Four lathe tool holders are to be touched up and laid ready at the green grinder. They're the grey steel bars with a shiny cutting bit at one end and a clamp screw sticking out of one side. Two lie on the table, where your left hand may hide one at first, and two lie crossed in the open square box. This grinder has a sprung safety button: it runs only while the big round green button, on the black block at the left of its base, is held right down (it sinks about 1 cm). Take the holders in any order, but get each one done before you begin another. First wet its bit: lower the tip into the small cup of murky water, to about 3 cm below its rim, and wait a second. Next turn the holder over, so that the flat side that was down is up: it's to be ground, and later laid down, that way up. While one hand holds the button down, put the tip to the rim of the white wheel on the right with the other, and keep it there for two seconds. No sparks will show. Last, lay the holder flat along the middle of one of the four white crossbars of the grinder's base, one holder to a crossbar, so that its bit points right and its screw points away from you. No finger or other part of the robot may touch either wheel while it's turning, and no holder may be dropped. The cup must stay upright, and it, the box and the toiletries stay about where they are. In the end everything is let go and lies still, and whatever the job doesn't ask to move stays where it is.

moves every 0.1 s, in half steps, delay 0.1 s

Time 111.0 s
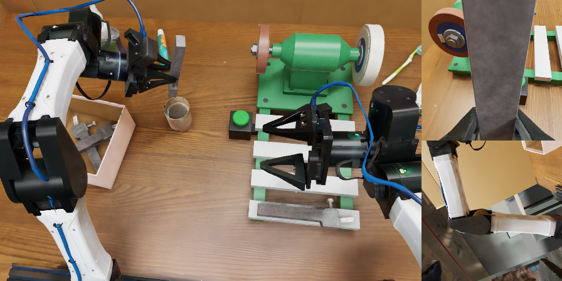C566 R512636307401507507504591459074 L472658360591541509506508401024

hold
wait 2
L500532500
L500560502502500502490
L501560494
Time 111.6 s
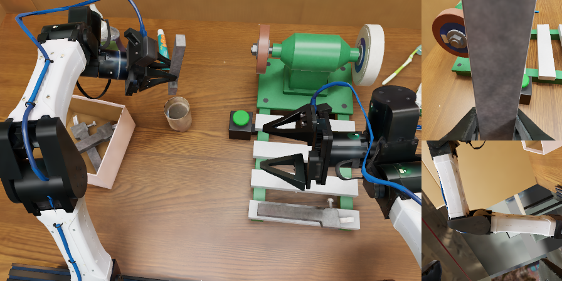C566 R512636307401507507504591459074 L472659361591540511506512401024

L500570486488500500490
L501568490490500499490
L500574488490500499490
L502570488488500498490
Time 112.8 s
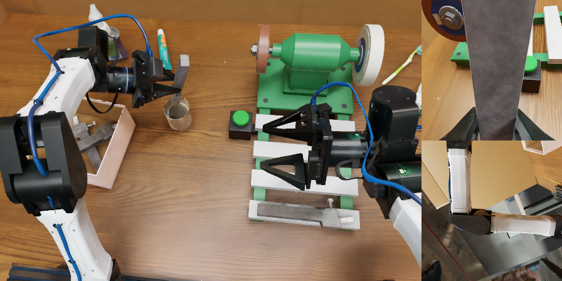C566 R512636307401507507504591459074 L472672362591540513507517402024

L500562486482500498490
L500556486482500498490
L500554488482500498490
L500554488482500498490
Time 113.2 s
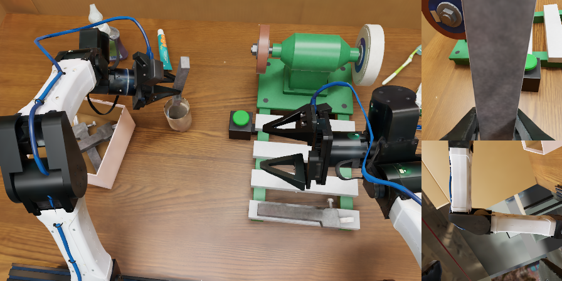C566 R512636307401507507504591459074 L472673361591540513507516402024

L501546490484500498490
L501526492490500499490
L499506496
hold
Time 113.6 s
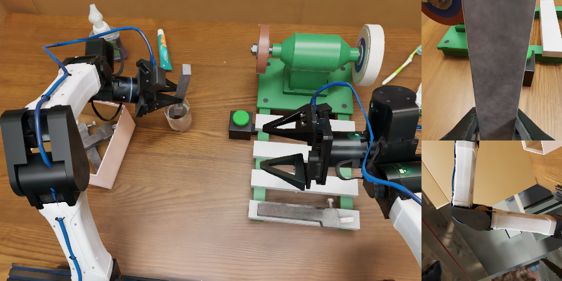C566 R512636307401507507504591459074 L472680360591541510507509401024

hold
hold
hold
hold
hold
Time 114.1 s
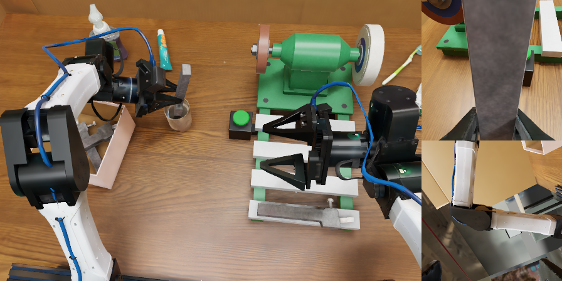C566 R512636307401507507504591459074 L472680360591541509507508401024

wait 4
L501484508506500501490
L500472516510500501490
L500456516510500501490
L500442514512500500490
L500428514514502500490
L499418510516502498490
L503396506526504497490
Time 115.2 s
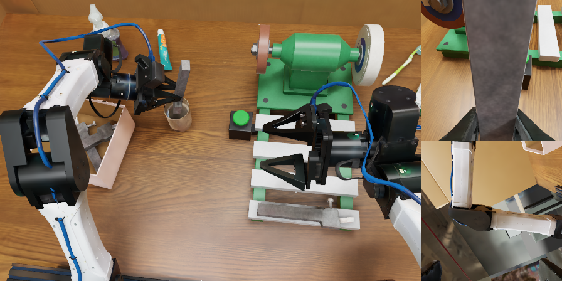C566 R512636307401507507504591459074 L472675360591541508507506400024

L506380497531506494490
L507380495533506492490
L517384478545510486490
L527398456548512484490
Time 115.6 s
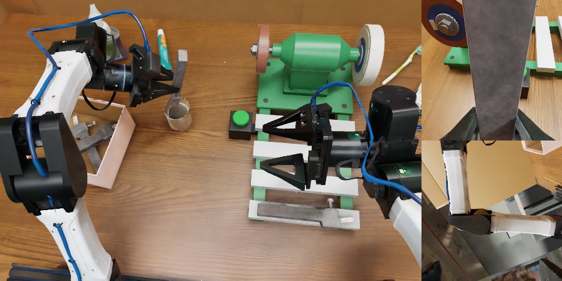C566 R512636307401507507504591459074 L472666359592539510505512401024

L526422452540512485490
L533436439538514485490
L538448433544516484490
L546452418546518482490
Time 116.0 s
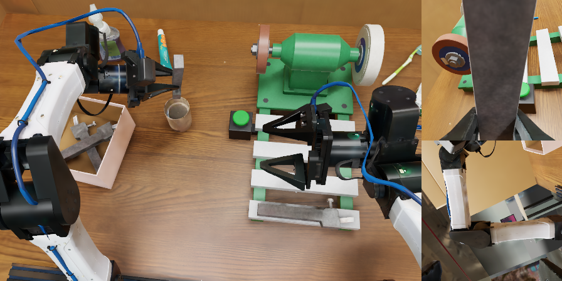C566 R512636307401507507504591459074 L475656352594530515503535406024

L553448411548520480490
L553448407546520480490
L550452405538518481490
L545460412530518482490
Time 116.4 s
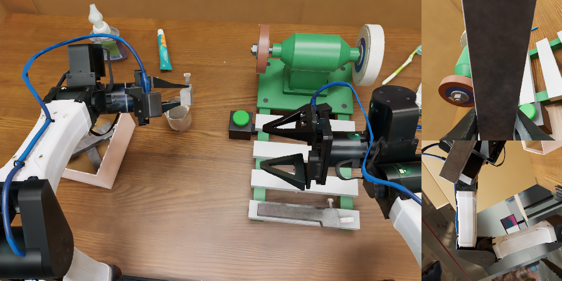C566 R512636307401507507504591459074 L481651342597519514500561421024

L542466416522516483490
L537474425516514486490
L536480431511512489490
L538482437511510491490
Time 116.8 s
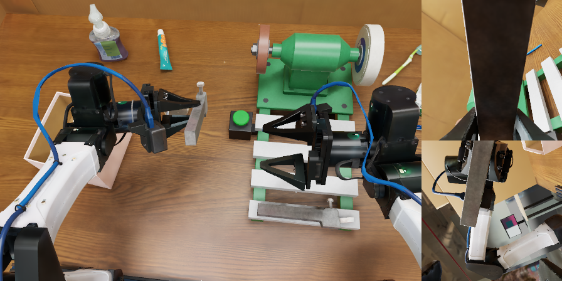C566 R512636307401507507504591459074 L488645328600505506499580440024

L539484443513508490490
L550484449517506490490
L557486459517502488490
L560488478509498491490
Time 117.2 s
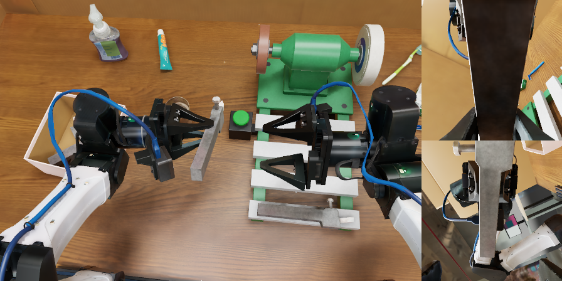C566 R512636307401507507504591459074 L494642317600500496498589455024

L557490501503490492490
L537492524499482494490
L523496537497476494490
L513498543495474495490
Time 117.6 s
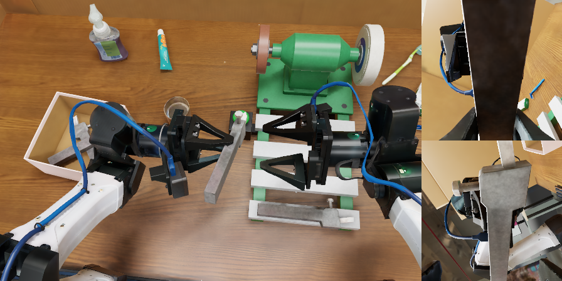C566 R512636307401507507504591459074 L501641311599498487497592460024

L511498541496476497490
R488500500 L511496537496478497490
R476500501 L510496535498478496490
R466504502492500499500 L508496533498480496490
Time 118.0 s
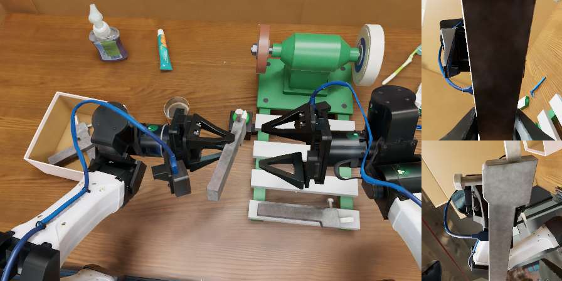C566 R510635307400507506504593463074 L502641312599497490498591459024

R466506504488502500500 L506496531498482496490
R479508507488504500500 L503496526499484496490
R481510510486506500500 L503494520500488498490
R481508510488506500500 L502496512500492498490
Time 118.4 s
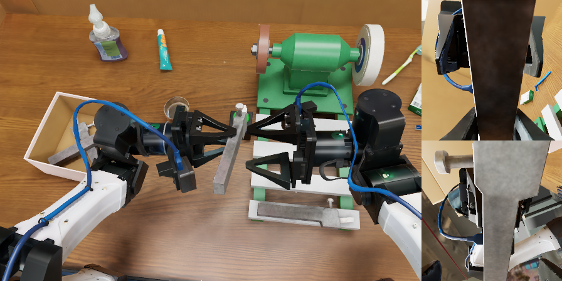C566 R505635306400506505504593463074 L503641315600496495501591459024

R479508509490504499500 L499498506
R487506508490504499500
R487506510492504499500
R487506508494504499500
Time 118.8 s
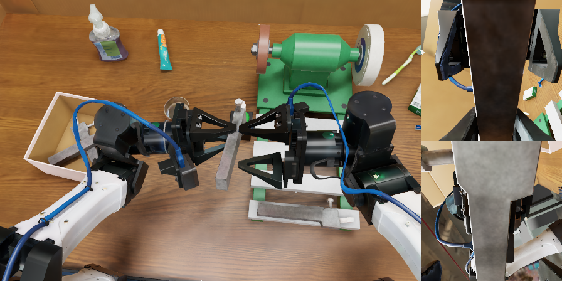C566 R502636307400507506504592460074 L503641316600496498503591459024

R483506508
R483504508
R489504507
R495502507
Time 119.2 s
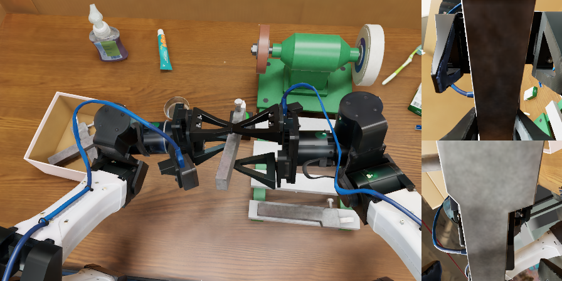C566 R499637307400507506504591460074 L503640316600495498503591459024

R499502506
R499500504
R501500504
hold
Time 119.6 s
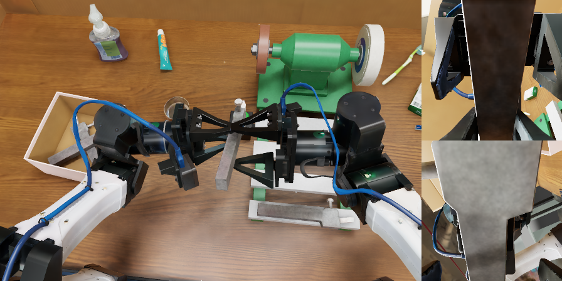C566 R499637308401507507504591459074 L503640316600495498503591459024

hold
hold
hold
R500498500500500500460
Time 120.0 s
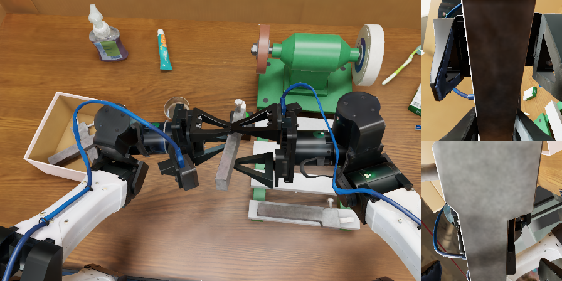C566 R499637308401507507504591458074 L503641316600496498503591459024

R500498500500500500460
R500498500500500500460
R500498500500500500465
R500500500500500500477
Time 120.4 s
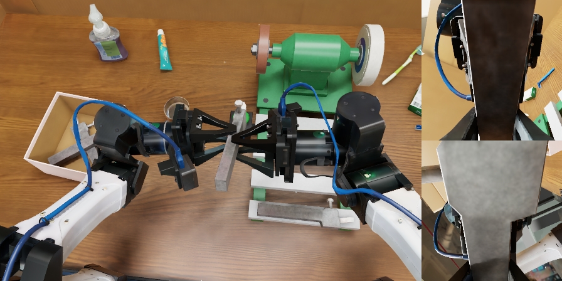C566 R499637308401507507504591458024 L503641316600496497503591459024

R500500500500500500477
R500500500500500500477
L502498500500500500522
L500498500500500500522
L500498500500500500519
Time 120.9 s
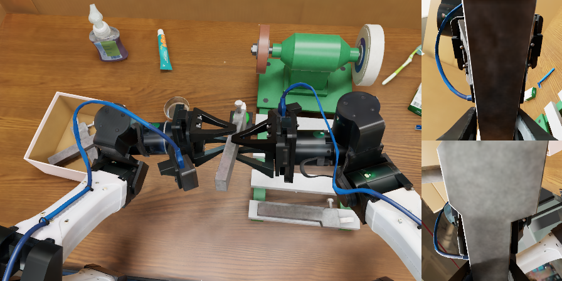C566 R499638309401508508504590456024 L503641316600496497503591459045

R501492496
R501488494506496501490
R501488494506496501490
R501488494506496501490
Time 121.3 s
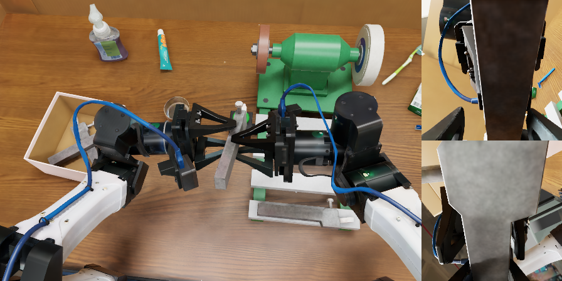C566 R499639309401509508504590456024 L503641316600496497503591459046

R501488494506498501490
R499488494506498501490 L482502504497496506500
R499488496 L463504509496494513500
R523486493 L457494507506494513500
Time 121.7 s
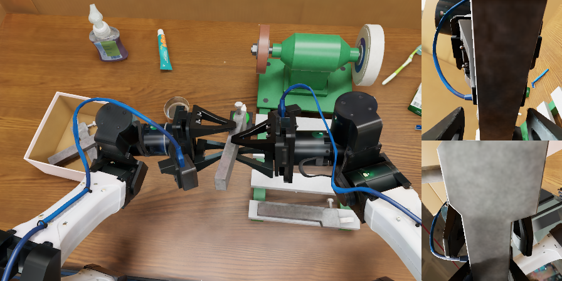C566 R499639309401508507504590456024 L501644316600501500500586448046

R545484490 L459486507518496512500
R560494509511512495490 L471492508520496516500
R567504532517524488490 L479498513522496517500
R542498531521518489490 L489492511530500510500
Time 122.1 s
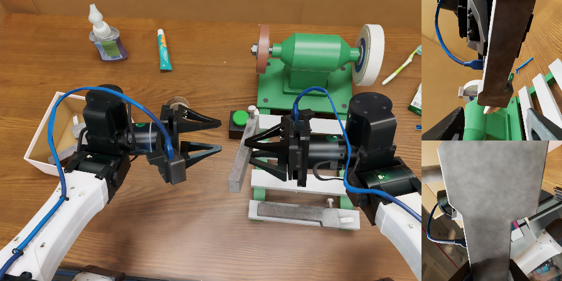C566 R507641308402513512505587451024 L495645317599511503493580441046

R529496553526520485490 L493498525528494515500
R521500568526522481490 L496514533515490522500
R521508574522522479490 L499518536511490525500
R531528583517526474490 L504530548510488531460
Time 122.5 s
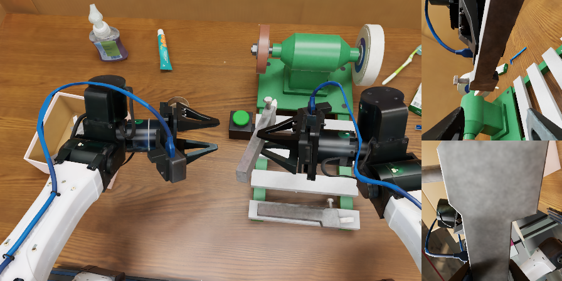C566 R511642315404519522509591459024 L494646320597521507486581443046

R539540584514530468490 L511540553505486536460
R535528566515524472490 L509534543506488530478
R540530563514522468490 L514540545502486532500
R546536563513520462490 L516546548497484537500
